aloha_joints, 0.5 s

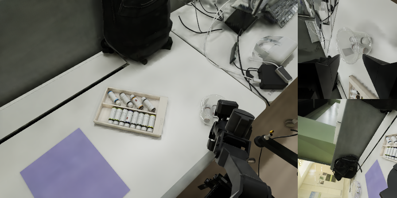R joints -64 105 49 17 -11 81, 229 -402 109, 50 -61 -61, -39 47 -79, 48. Camera 155 2 772, 39 -34 -85, -66 -75 0
[-1.123, 1.829, 0.860, 0.299, -0.185, 1.419, 0.55]

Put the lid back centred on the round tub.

[-1.122, 1.765, 0.927, 0.177, -0.183, 1.418, 1.00]
